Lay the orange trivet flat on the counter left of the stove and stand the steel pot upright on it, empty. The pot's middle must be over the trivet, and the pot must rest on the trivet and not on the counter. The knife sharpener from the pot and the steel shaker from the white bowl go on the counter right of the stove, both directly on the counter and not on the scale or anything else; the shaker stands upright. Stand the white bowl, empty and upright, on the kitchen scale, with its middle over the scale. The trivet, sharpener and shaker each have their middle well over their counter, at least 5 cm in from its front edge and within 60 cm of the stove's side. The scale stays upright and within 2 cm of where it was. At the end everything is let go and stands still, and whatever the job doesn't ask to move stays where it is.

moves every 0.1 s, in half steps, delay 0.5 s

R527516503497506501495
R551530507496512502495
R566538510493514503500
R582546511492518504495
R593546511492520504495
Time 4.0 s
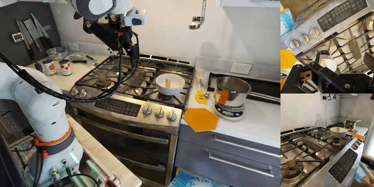C536 R488574414504595530437479575088e391502320

R599544513491520503500
R604544513491522503495
R605546514489522505495
R604546516489522505500
R604546516491522503496
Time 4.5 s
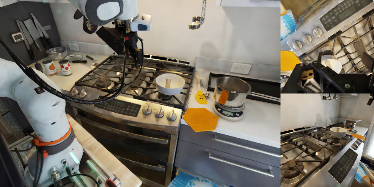C536 R496581415505596527443480579078e398497327

R606548517491522503500
R604546516491520503500
R604546516492520504495
R606546517492522504495
R605546519492522504500
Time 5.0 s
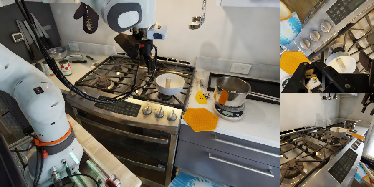C536 R509589417505597522452483586073e410491339

R605548519493522503495
R606548522493522503495
R604548520495522504500
R604548520495522504495
R607548520493522503495
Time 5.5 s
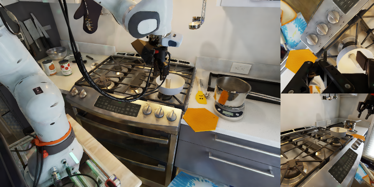C536 R526599418505599515464487592064e427490354

R604548520493522503500
R606548522493522503495
R604548520494524506495
R602548519494522506500
R601548518493522507495
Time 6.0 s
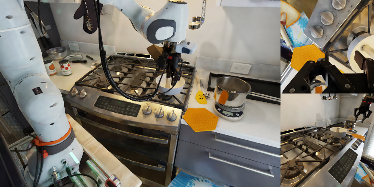C536 R542609421504599510475491596054e442493366

R599548520493522507495
R597548520493522507500
R593554518494520506500
R593558515494518506500
R589560513497516505500
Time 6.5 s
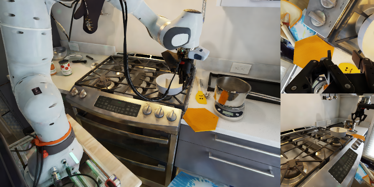C536 R558618423504600505487496599047e456502377

R583566512497512505500
R575568509498510503500
R567564508499508504500
R554552509501506503500
R544540510
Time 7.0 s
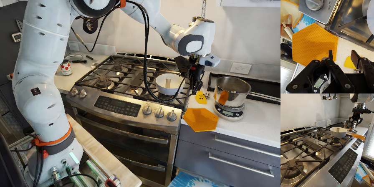C536 R571627425502600501497499600043e468512384

R537532510
R531524511
R527520510
R522516510
R521514509
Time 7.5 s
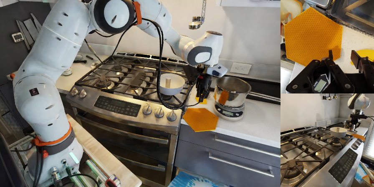C536 R582640424501600498501502600043e478525389

R518512509
R516512508
R516512508
R513508509
R510502507
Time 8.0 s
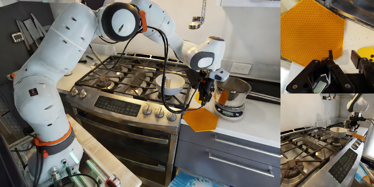C536 R586646425501600498501502600043e481531390

R507498507
R504494508
R504494508
R504494508
R504496505
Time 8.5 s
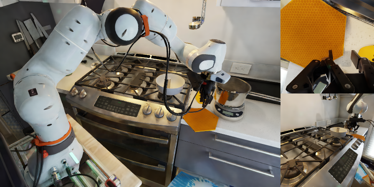C536 R588649425502600498502502600043e483534390

R503498502
hold
hold
hold
hold
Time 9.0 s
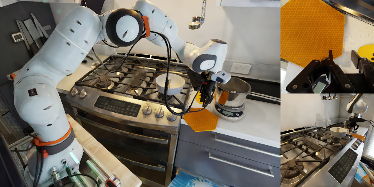C536 R589648425501600499502501600043e484534390

hold
hold
R494518501
R488538500
R488546500
